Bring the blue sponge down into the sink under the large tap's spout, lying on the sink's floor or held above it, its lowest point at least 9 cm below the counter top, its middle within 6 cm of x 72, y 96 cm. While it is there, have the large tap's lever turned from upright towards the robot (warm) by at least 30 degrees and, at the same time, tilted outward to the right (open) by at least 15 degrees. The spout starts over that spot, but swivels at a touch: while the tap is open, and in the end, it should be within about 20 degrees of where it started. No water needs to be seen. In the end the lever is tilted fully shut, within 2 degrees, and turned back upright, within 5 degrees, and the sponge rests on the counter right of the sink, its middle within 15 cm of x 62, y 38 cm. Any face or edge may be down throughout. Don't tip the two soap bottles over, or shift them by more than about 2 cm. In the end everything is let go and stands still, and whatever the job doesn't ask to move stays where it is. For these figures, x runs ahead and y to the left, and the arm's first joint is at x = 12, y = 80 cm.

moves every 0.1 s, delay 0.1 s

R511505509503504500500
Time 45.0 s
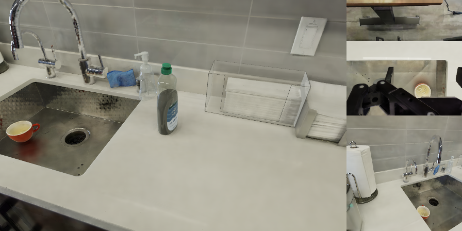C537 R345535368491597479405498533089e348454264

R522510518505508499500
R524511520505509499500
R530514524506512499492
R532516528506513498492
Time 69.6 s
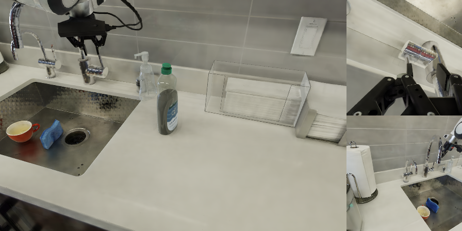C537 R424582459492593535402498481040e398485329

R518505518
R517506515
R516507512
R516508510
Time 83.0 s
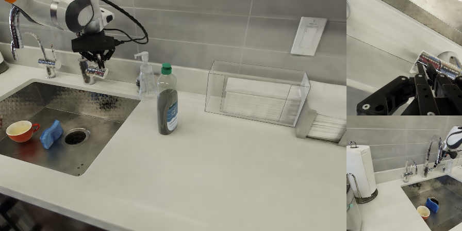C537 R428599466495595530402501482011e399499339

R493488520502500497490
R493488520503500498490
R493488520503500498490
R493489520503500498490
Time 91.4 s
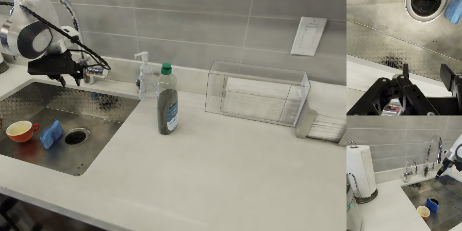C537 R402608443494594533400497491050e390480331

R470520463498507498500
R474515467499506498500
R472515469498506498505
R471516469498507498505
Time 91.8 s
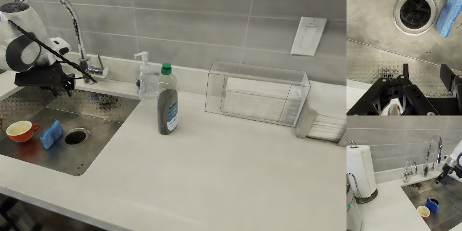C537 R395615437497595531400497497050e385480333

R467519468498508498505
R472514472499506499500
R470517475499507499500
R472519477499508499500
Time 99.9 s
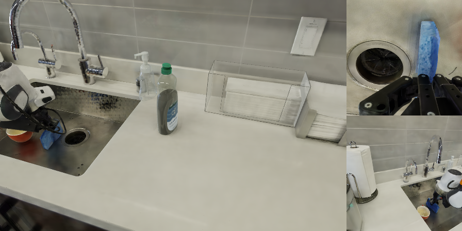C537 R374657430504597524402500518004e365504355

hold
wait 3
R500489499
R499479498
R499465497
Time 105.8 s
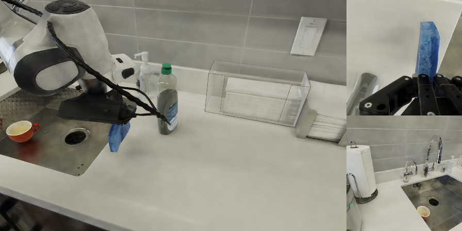C537 R462606376507597523402503519004e398467299

R524509490501500504496
R523509491501501504496
R519508493501501503496
R513510498501501503496
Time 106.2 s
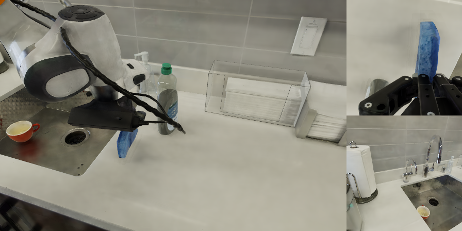C537 R468607372507597523402502519004e402469298

R507512501
R505513502
R505514502
R506513502
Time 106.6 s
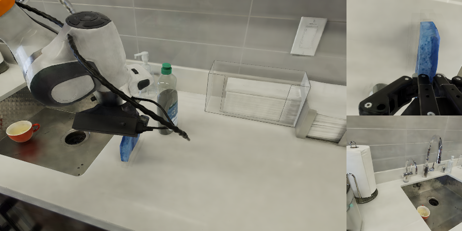C537 R469610371505597523402501519004e404471297

R507513503
R507512503
R507509504
R507507504
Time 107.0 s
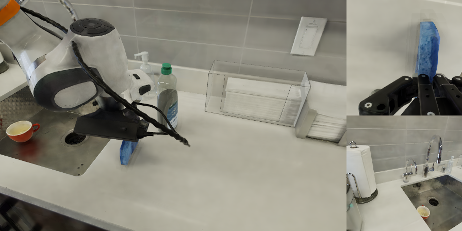C537 R469613371504597523402499520004e405472297

R508505504
R508504504
R508504504
R508504504
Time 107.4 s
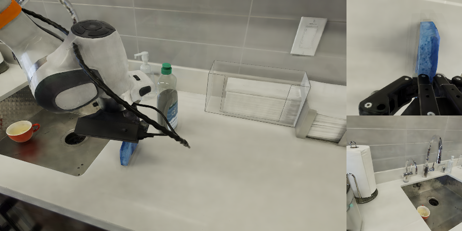C537 R469613371504597523402499520004e406473298

R507504503
R504503503
R502502502
hold
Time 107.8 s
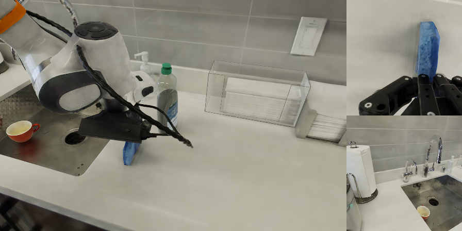C537 R471614372505597523402500519004e407474298

hold
hold
hold
R499500500500500500540
R499500500500500500540
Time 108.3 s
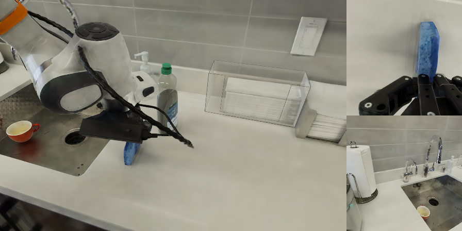C537 R471614372505597523402500520005e407474299

R499500500500500500540
R499499499500500500539
R500498499500500500529
R500498499500500500519
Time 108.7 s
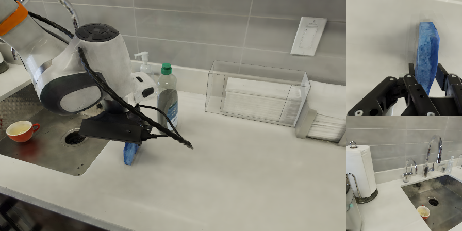C537 R471615372504597523402500520040e407474299

R500498499500500500510
R500498499
R500498499
R500498499
R500498499
R500498499
R500498499
R500498499
R499484498
R499471496
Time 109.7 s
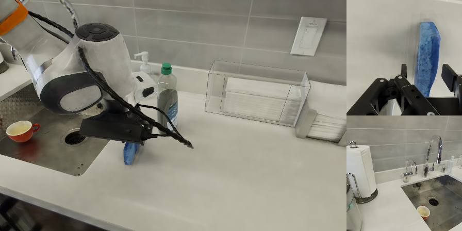C537 R471614372505597524402500520055e407473298

R497452494
R493439491
R490437489
R488440487498499502500
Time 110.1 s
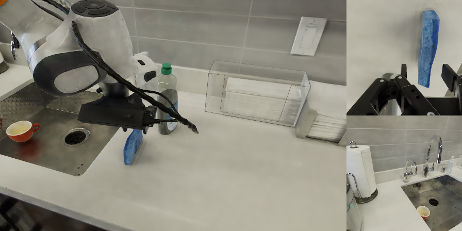C537 R474601373506596526402501520055e401469296

R487461488497499502500
R487481489497499502500
R487497491498499502500
R488505492498499502500
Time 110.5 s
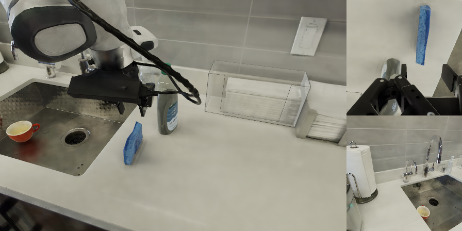C537 R473588371507597525402502520055e392462294

R490506493
R492504494
R494501496
R496500497
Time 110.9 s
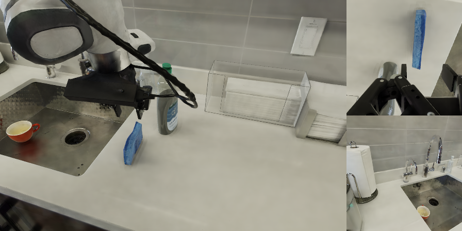C537 R471589370505597524402500519055e392462294

R498499498
R499498499
hold
hold
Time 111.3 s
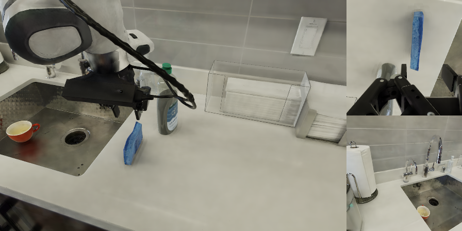C537 R470589370504597524402500519055e391462294

hold
hold
hold
hold
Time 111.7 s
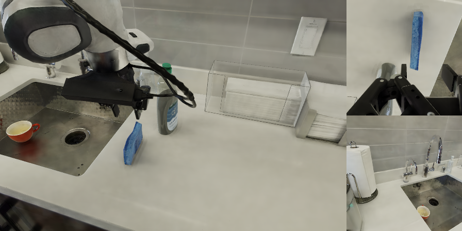C537 R470589370505597523402500519055e391462294

hold
hold
hold
hold
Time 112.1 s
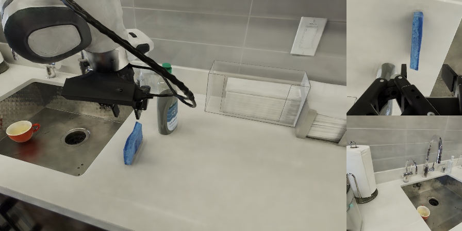C537 R470589370505597523402500519055e391462294

hold
hold
hold
hold
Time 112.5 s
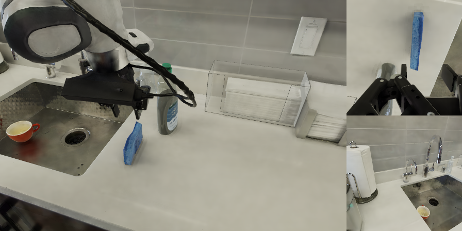C537 R470589370505597523402500519055e391462294

done
